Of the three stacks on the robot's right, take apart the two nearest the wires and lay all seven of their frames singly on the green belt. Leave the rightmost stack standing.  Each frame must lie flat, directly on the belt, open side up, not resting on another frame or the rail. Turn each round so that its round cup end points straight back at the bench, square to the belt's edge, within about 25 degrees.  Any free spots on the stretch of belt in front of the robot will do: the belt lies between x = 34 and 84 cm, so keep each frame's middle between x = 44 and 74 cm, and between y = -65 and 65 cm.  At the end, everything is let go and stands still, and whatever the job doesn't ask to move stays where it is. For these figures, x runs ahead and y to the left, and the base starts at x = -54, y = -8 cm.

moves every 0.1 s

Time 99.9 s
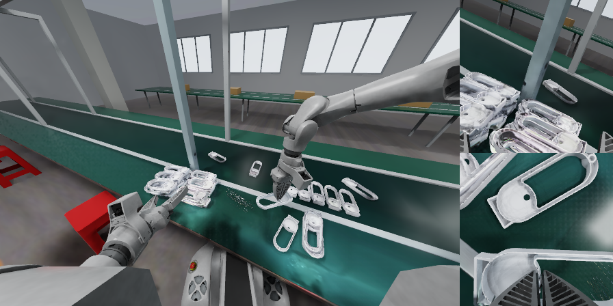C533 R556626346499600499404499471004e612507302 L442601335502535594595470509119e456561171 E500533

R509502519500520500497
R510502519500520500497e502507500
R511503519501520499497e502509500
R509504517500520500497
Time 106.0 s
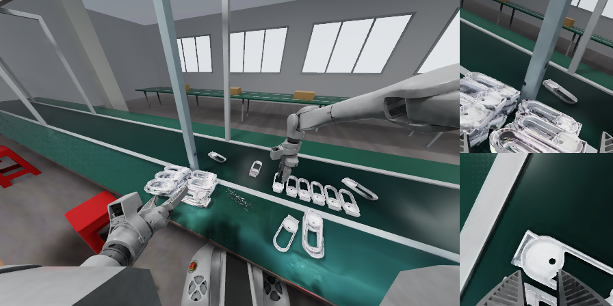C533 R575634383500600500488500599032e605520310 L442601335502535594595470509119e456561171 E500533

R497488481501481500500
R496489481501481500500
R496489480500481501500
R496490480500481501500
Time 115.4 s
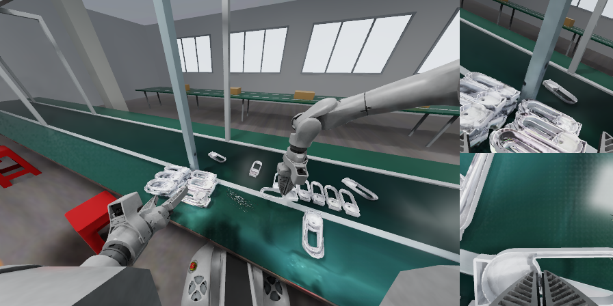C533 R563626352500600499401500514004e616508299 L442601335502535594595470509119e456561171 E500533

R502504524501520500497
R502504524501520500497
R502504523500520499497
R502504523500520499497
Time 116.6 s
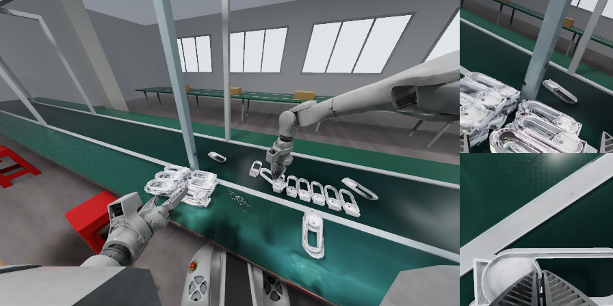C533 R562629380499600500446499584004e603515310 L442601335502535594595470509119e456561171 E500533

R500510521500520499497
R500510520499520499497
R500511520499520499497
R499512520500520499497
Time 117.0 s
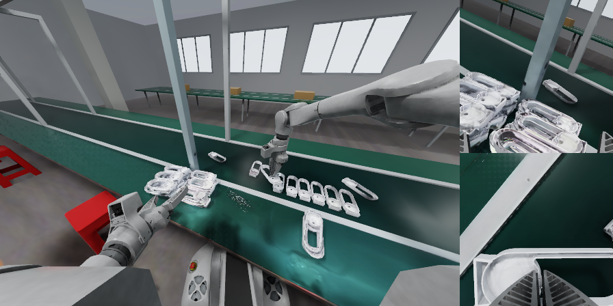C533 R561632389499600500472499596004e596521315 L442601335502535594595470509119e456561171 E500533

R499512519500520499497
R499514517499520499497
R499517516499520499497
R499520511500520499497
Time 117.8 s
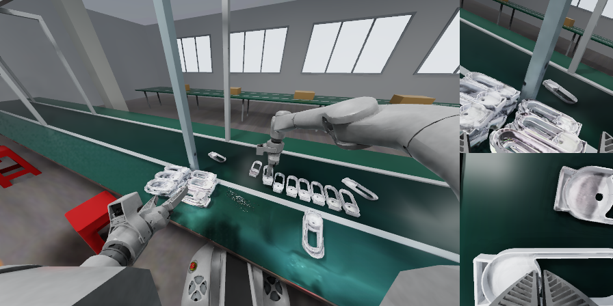C533 R560642399499600500528500596004e578537320 L442601335502535594595470509119e456561171 E500533

R502514498499516499497e485512501
R501512498500509499497
R502509502
R503510499
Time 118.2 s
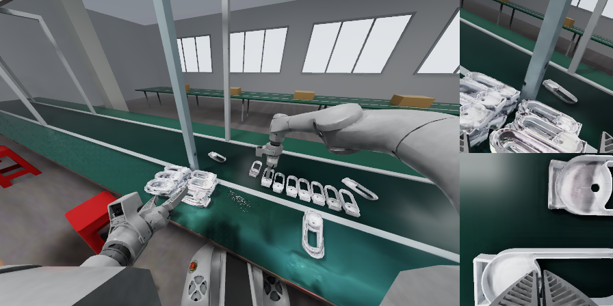C533 R560646399499600500538500592004e574540321 L442601335502535594595470509119e456561171 E500533

R503509499
R503508500
R503508500
R503508499
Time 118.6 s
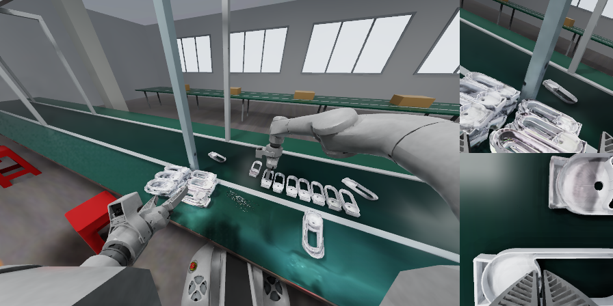C533 R560648399499600500539500592004e573542320 L442601335502535594595470509119e456561171 E500533

R503508499
R503505499
R503503499500499499521
R504502500500499499521
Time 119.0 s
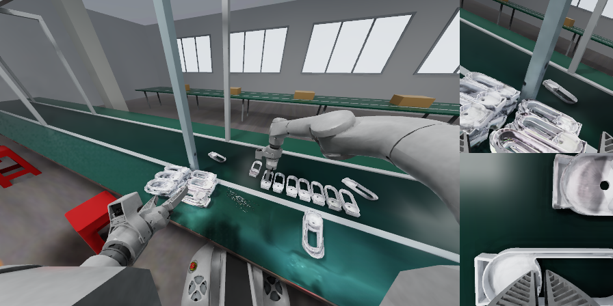C533 R559650398499600500538501592015e572543320 L442601335502535594595470509119e456561171 E500533

R504501501500500499516
R504501501
R504502500
R503501500
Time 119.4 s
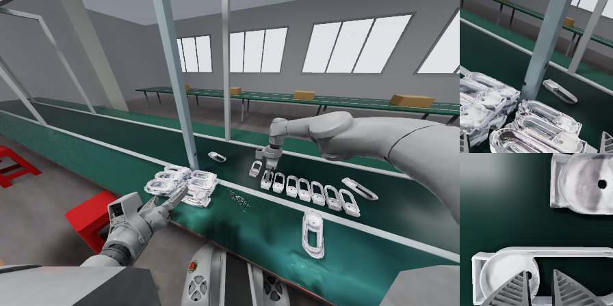C533 R560650399499600500538500592023e572544320 L442601335502535594595470509119e456561171 E500533

R502501500
hold
hold
hold
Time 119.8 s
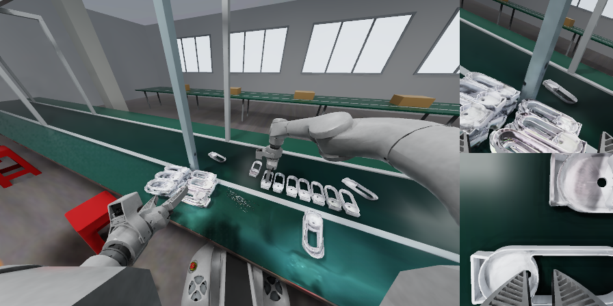C533 R560650399500600500538500592023e572544320 L442601335502535594595470509119e456561171 E500533

hold
R500492500500500500511
R500484500500500500511
R502471502501501499540
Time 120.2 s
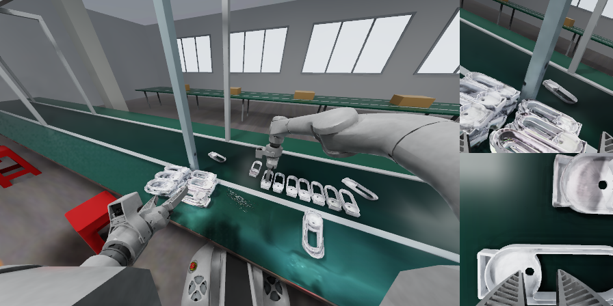C533 R560647398500600499537501593039e574540320 L442601335502535594595470509119e456561171 E500533

R501464501501501500540
R499461498501501501540
R499462496501501500540
R496464491500501500540
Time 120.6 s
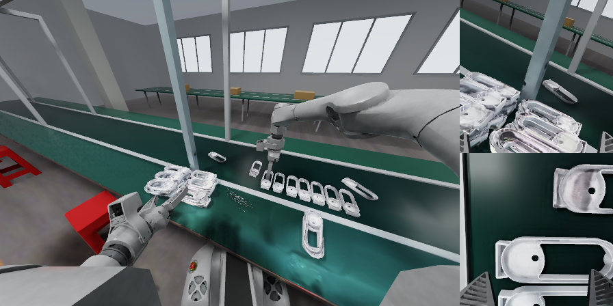C533 R559635397500600500537500593094e580529321 L442601335502535594595470509119e456561171 E500533

R494466488500501500526
R493468484501501500512
R492468482
R492474485
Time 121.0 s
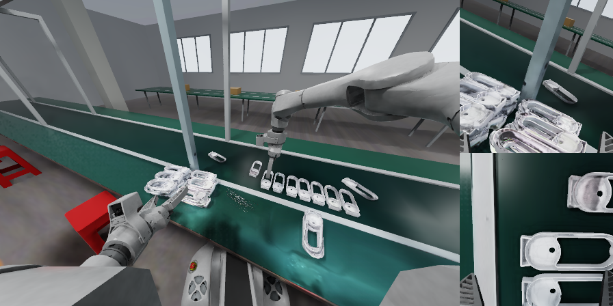C533 R556622389501600500537500593118e587517319 L442601335502535594595470509119e456561171 E500533

R494480490
R496489495
R498494499
R498498499
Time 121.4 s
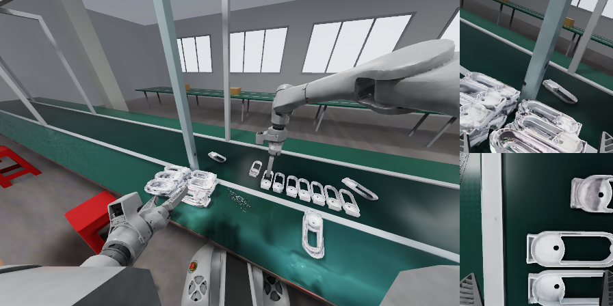C533 R556618388501600500537499593118e588514318 L442601335502535594595470509119e456561171 E500533

R498498499
R498498499
R498498500
R498499500
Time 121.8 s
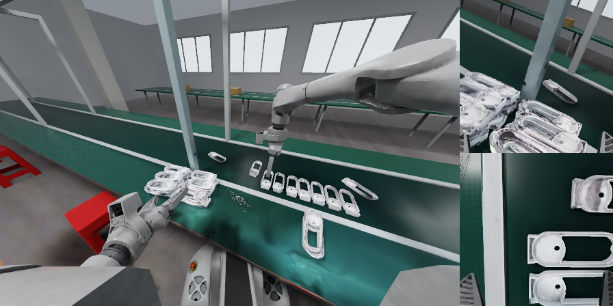C533 R555618387500600500538499593118e588513318 L442601335502535594595470509119e456561171 E500533

hold
hold
hold
hold
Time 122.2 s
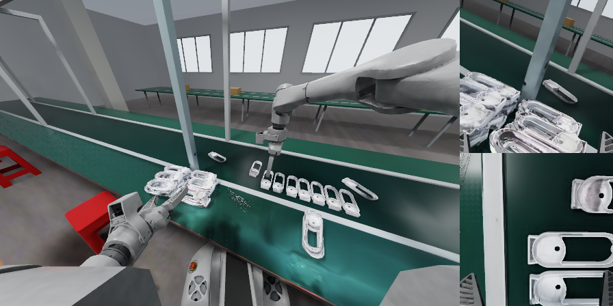C533 R555618387500600500538500592118e588513318 L442601335502535594595470509119e456561171 E500533

hold
hold
hold
hold
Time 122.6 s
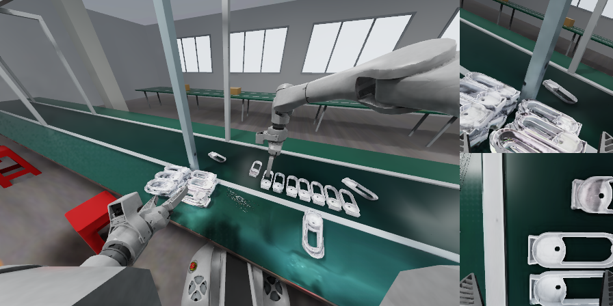C533 R555618387500600500538500592118e588513318 L442601335502535594595470509119e456561171 E500533

hold
hold
hold
hold
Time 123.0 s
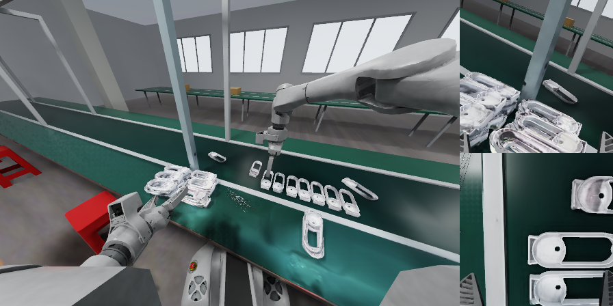C533 R555618387500600500538500592118e588513318 L442601335502535594595470509119e456561171 E500533

done
